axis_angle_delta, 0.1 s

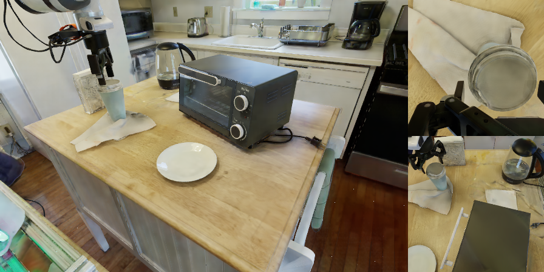R 479 155 167, -1 0 -100, 81 59 -1, 88. Camera 24 -564 413, 70 47 -54, 54 -84 -4

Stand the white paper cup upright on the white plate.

position: 0.6 0.3 -1.1; rotation: 0.27 -0.30 -0.91 1.1; gripper: 8.8
